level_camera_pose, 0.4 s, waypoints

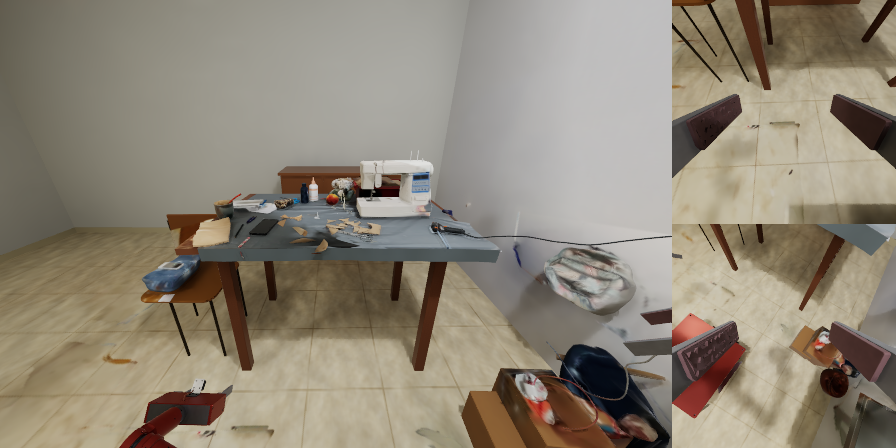R 513 307 278, -24 81 54, 85 -8 51, 94. L -384 759 463, 1 66 75, 100 1 -2, 94. Base. Camera 426, 0 39 92, 100 0 0
R628577319476581554585492551094 L404690366501566575600501498094 B500500500

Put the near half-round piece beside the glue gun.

R603573294479596520569500572094 L403689366501566575600501497094
